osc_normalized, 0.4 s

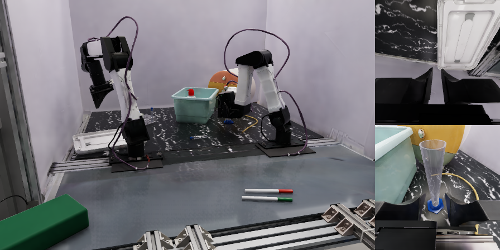R 365 -199 55, 91 -40 -9, -40 -92 2, 58. L 314 462 148, 3 -21 -98, -98 -20 2, 23. Camera -997 335 456, 93 -21 -31, -22 -98 0

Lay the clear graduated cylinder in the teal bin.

[0.000, 0.001, 0.001, 0.000, 0.000, 0.000, -0.29, -0.002, -0.003, 0.009, 0.005, -0.008, -0.003, 0.50]
